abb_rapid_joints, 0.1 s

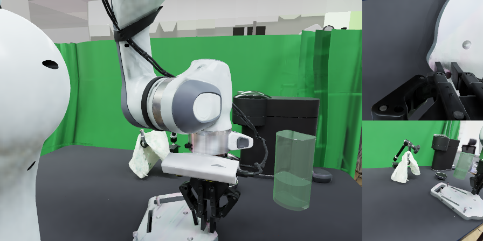R joints -11 7 -14 -160 -1 166 -19, 333 -162 61, -3 -3 -100, 10 99 -3, 13. Camera -127 -261 388, 92 33 -20, 33 -94 0
MoveAbsJ [-10.7,7.1,-14.0,-159.7,-0.7,165.7,-18.7], vmax, fine, tool0;
g_MoveTo 13.1;

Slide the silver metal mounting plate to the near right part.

MoveAbsJ [-15.3,10.7,-13.8,-152.9,1.7,164.1,-29.0], vmax, fine, tool0;
g_MoveTo 0.0;
